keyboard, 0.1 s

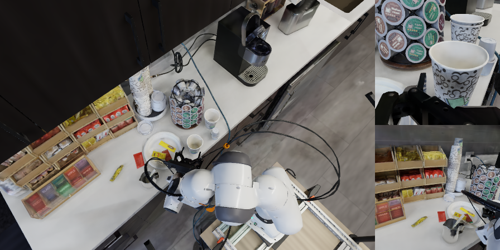R 21 1246 468, 29 21 93, 96 -2 -29, 89. Camera 1344, 0 90 44, 100 0 0

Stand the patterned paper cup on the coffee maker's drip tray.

> d1 f7 w5
